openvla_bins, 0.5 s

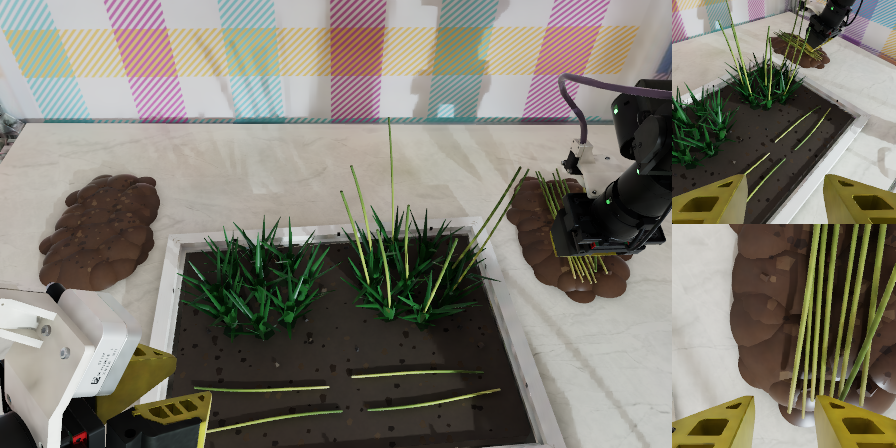R 308 31 686, -8 44 89, 100 -2 10, 27. L -105 108 357, 65 -21 73, 73 43 -53, 38. Camera 585, 0 -68 -73

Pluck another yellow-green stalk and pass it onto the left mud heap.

75 164 41 218 77 114 100 128 128 128 128 128 128 109
